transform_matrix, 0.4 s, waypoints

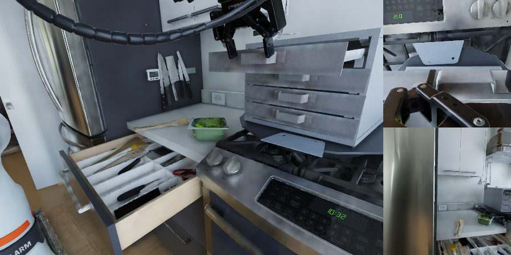R 462 -283 330, 36 -5 -93, 15 99 1, 88. Camera 60 -500 339, 66 67 -33, 69 -72 -7
matrix: -0.921 0.153 0.359 0.462 0.146 0.988 -0.045 -0.283 -0.362 0.011 -0.932 0.330; gripper: 0.088

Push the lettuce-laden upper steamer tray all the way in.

matrix: -0.904 0.158 0.398 0.540 0.144 0.988 -0.064 -0.298 -0.403 0.000 -0.915 0.331
